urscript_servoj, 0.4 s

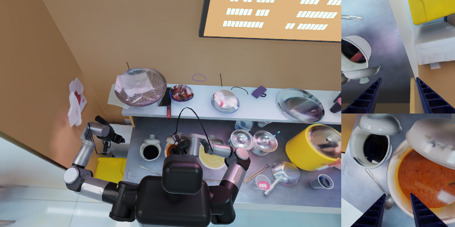R joints -71 -47 49 -125 -73 83 -26, 315 3 197, 20 39 -90, 43 -86 -28, 44. L joints -26 79 -4 -95 91 88 -88, 384 387 197, 12 -20 -97, 30 94 -15, 63. Camera -96 19 1336, 54 2 -84, 5 -100 1
servoj([-1.2363, -0.8201, 0.8637, -2.1857, -1.2727, 1.4571, -0.4493]) # right
rq_move(147) # right
servoj([-0.4530, 1.3859, -0.0777, -1.6517, 1.5902, 1.5435, -1.5428]) # left
rq_move(99) # left

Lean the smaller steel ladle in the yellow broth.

rq_move(148) # right
servoj([-0.4098, 1.4065, -0.0427, -1.6417, 1.6104, 1.5413, -1.5082]) # left
rq_move(97) # left
